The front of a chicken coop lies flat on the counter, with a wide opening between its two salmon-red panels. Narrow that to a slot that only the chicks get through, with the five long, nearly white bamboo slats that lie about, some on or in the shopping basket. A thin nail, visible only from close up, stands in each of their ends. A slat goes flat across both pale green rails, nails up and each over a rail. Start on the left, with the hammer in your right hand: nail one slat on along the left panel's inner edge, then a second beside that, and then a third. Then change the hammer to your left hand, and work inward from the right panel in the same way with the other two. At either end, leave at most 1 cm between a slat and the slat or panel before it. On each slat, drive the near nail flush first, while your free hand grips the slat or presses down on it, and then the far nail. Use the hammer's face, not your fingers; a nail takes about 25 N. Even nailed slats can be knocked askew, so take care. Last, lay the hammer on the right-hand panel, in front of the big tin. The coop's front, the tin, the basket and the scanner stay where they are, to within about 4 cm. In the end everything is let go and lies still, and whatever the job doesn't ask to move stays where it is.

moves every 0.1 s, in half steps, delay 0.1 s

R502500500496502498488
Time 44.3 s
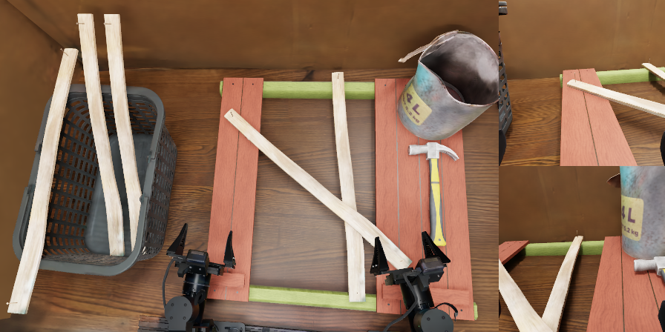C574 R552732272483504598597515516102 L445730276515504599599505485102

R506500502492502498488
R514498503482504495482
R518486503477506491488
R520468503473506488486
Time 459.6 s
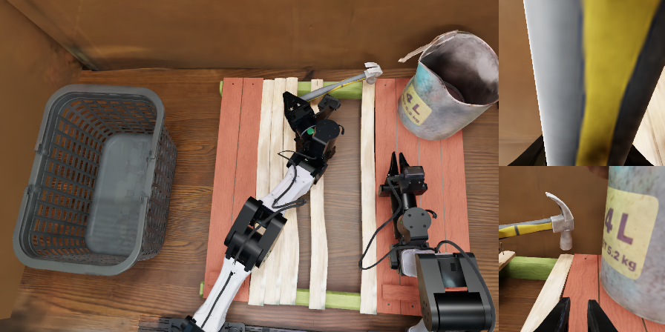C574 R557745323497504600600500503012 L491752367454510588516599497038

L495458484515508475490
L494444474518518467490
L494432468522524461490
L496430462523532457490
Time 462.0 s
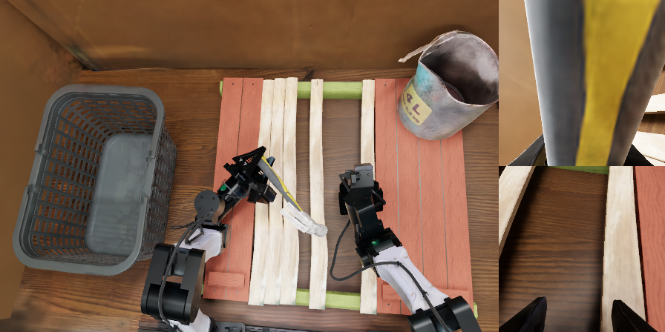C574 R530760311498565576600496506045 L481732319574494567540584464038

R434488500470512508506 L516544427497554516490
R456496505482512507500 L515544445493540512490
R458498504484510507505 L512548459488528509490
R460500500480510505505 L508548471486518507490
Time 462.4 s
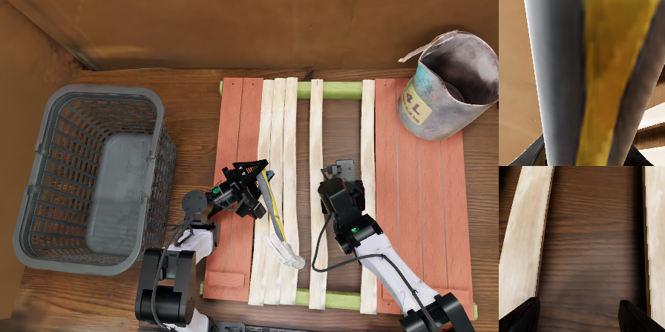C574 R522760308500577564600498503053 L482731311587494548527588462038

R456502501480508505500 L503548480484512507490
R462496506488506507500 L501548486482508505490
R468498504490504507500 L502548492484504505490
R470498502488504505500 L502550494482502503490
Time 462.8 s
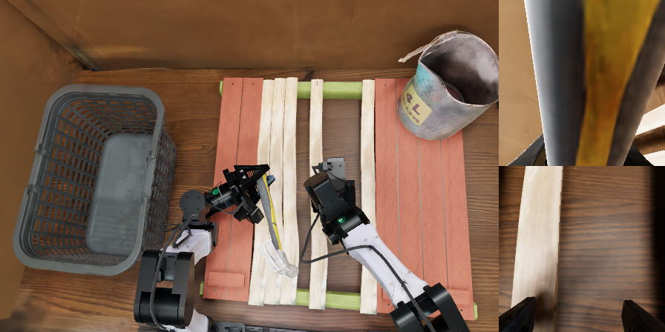C574 R517762307501583556600498501055 L482731309590495544524589461038

R468500500488502505500 L500548496482502503490
R468498502490502505500 L500550498482500503490
R472498502492502504500 L500544498484500503490
R472500502492502504500 L500538498488500503490
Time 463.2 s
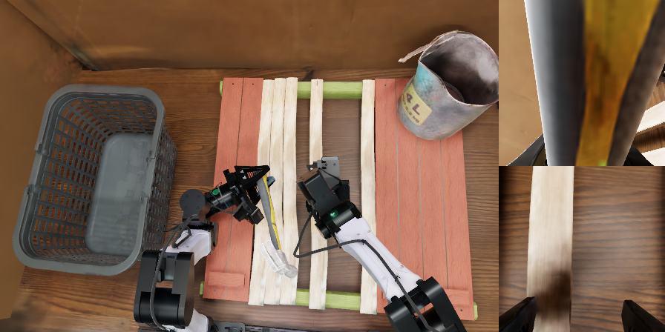C574 R514762306502587550600498500055 L482733308590497544523588459038

R474500502490502505500 L500532500490500501490
R478500503492502504500 L500522500492500500490
R482498505496502504500 L500512500
R486496505
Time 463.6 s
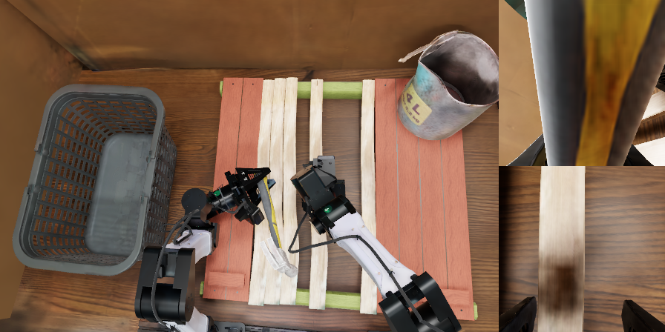C574 R512763306502589546600498500055 L482737308590500544523586455038

R488496505
R488494505
R490496505
R492496502
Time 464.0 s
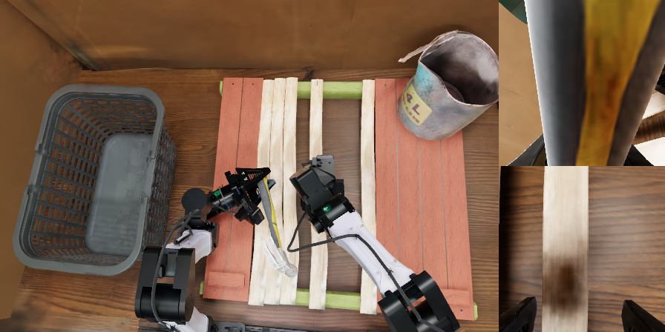C574 R511763306501589546600499499055 L482737308590500544523586455038

R496498502
hold
hold
hold
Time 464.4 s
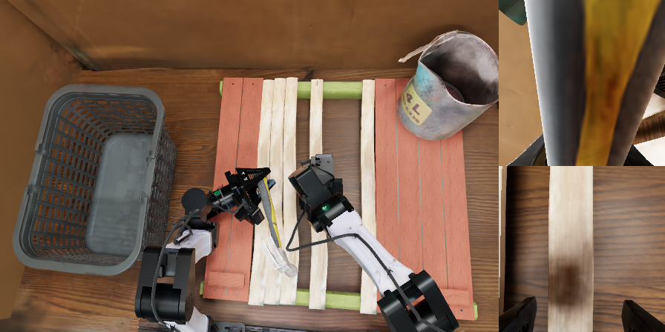C574 R511763306501589545600499499055 L482737308590500544523586455038

hold
R498506500
R498510500
R496522500
R494528500502500502500
R498528498
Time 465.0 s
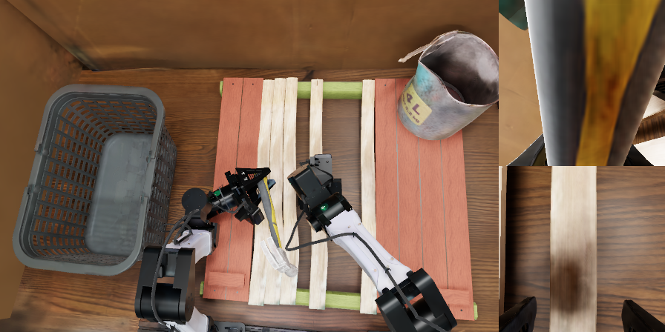C574 R509764308500588547600500499055 L482737308590500544522586455038

R503534490
R509540483
R509544481496498494500
R509542483496498494500
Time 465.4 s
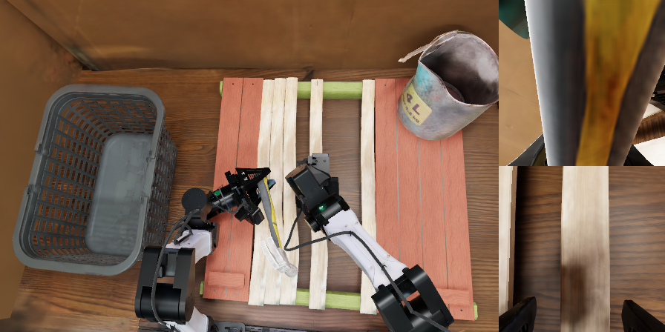C574 R508766308499588548600502500055 L482737308590500544522586455038

R511534483496500494500
R513534485496500494500
R511534485
R513532485
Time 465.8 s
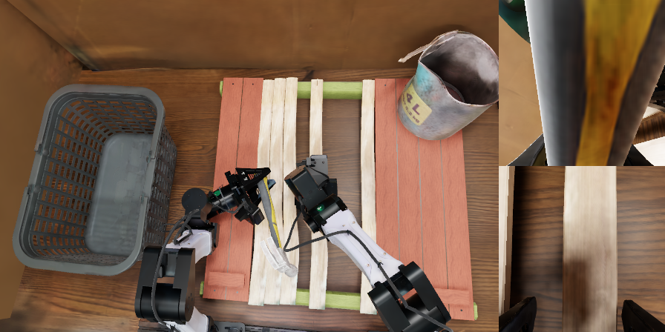C574 R507768308499588548600502500055 L482737308590500544522586455038

R513528483496500494500
R515524485498500496484
R513522485498500496484
R513522485496500496491
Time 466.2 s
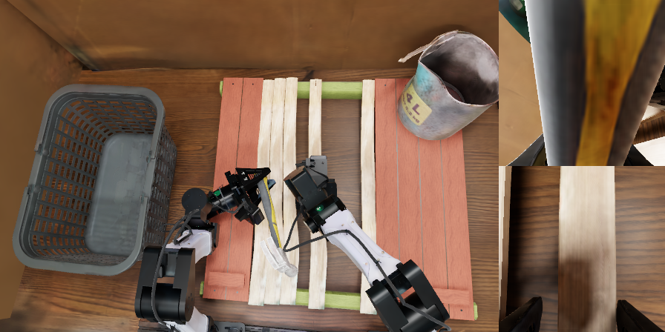C574 R508769308500588548600501500040 L482737308590500544522586455038

R513520485
R509516487
R506508494
R504502498500500500461
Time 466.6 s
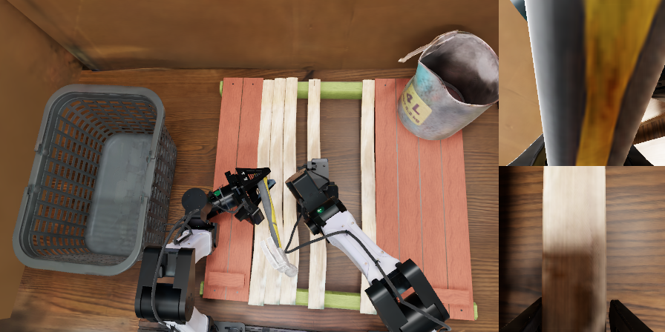C574 R509772306500589546600500500039 L482737308590500544523586455038

R502500500500500498461
R504500500500500498466
R504500500502500498466
R504500500502500498466
R504502498
R504500500
R504502500
R504500500
R504500498
R504502498
R504500500
R504502498
R504496500
R504490498
R510482499
R514474499
R526468498500502498490
R536458502
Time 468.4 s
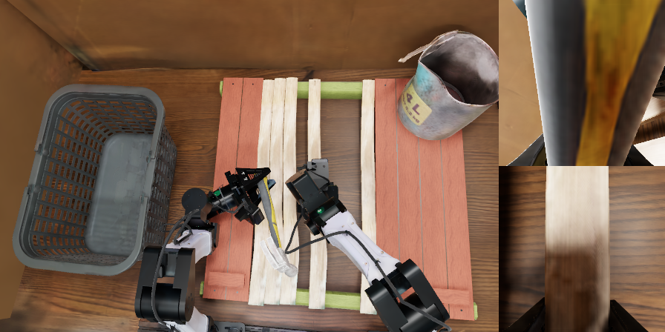C574 R509771306500589546600499501035 L482737308590500544523586455038

R550460503502506502490
R564462506504508504490
R551468507504506504490
R543470510506504504490
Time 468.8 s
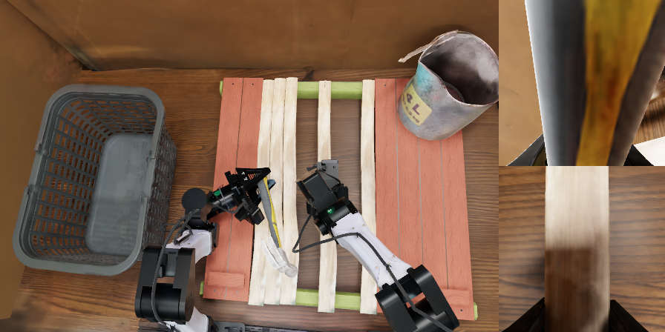C574 R517770304503590544600498498035 L482737308590500544523586455038

R537472510506504504490
R539472510506504504490
R533472512506504506490
R529472512506504506490
